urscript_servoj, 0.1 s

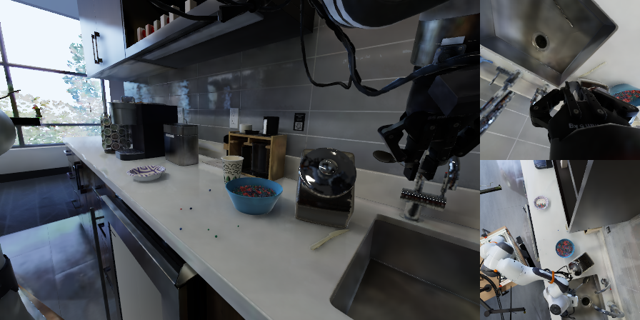R joints -43 14 -18 -103 31 129 -95, 403 -560 351, 42 -6 -91, -25 95 -18, 21. Camera -8 -443 433, 86 45 -23, 47 -88 3
servoj([-0.7548, 0.2436, -0.3109, -1.8041, 0.5436, 2.2582, -1.6499])
rq_move(193)

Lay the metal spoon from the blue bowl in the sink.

servoj([-0.8009, 0.3686, -0.2974, -1.7116, 0.6314, 2.2874, -1.7479])
rq_move(254)
